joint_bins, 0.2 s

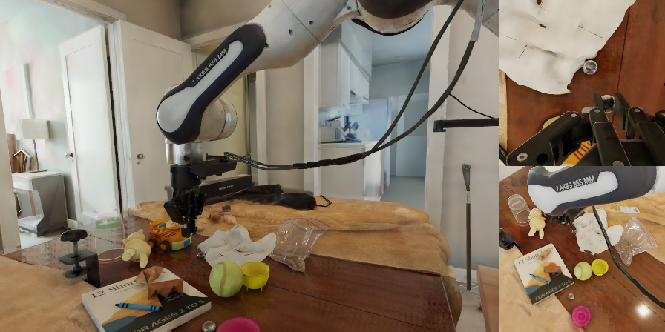R joints 19 45 -11 -83 9 128 -4, 712 130 68, 0 0 -100, -18 98 0, 18. Camera 200 554 297, 60 -80 -11, -80 -60 -3

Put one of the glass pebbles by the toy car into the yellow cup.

129 111 131 101 124 138 114 0
